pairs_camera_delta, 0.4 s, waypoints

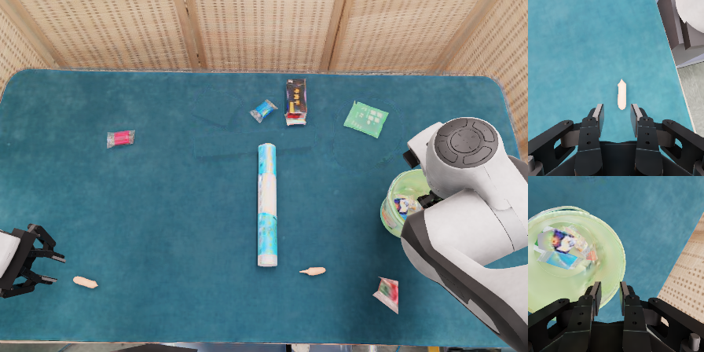R 373 34 743, 39 23 89, 80 -56 -21, 22. L -421 183 733, 27 42 87, -26 90 -36, 32. Camera 872, 1 -36 -93

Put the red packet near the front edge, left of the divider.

R: position x=+0 y=-10 z=+19 rotation rx=+0.5 ry=+0.4 rz=-0.9 grip=+1 | L: position x=+0 y=+0 z=+0 rotation rx=-0.1 ry=-0.3 rz=-0.2 grip=+1
